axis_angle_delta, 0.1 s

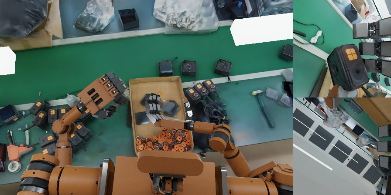R 453 -74 193, 95 -20 25, -10 -92 -37, 99, tips -129 -37 144, -205 -148 122, -183 -181 119, -157 -206 106. L 428 231 208, 26 -7 -96, 96 -5 27, 40, tips -136 55 132, -151 122 125, -122 144 121, -81 153 114. Camera -46 55 1355, 39 2 -92, 6 -100 1

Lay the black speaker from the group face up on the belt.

right position: 0.0 0.0 0.0; gripper: 9.8; thumb: 0.1 0.0 0.0; index: 0.0 0.0 0.0; middle: -0.1 0.0 0.0; ring: 0.0 0.0 0.0
left position: 4.2 -4.0 2.3; rotation: -0.94 0.34 0.02 6.8; gripper: 3.8; thumb: 0.0 0.0 0.0; index: 0.0 0.0 0.0; middle: 0.0 0.0 0.0; ring: 0.0 0.0 0.0
